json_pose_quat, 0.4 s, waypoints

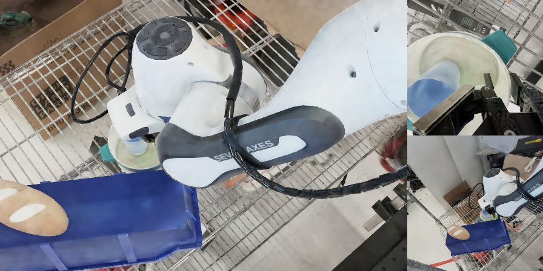R 677 158 39, 3 3 -100, -84 -54 -4, 27. Camera 340 332 864, 35 -26 -90, -60 -80 0
{"arm": {"position": [0.677, 0.158, 0.039], "rotation": [0.020, -0.878, 0.478, -0.008], "gripper": 0.027}}

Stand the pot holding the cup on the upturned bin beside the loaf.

{"arm": {"position": [0.676, 0.156, 0.041], "rotation": [0.016, -0.875, 0.484, -0.006]}}
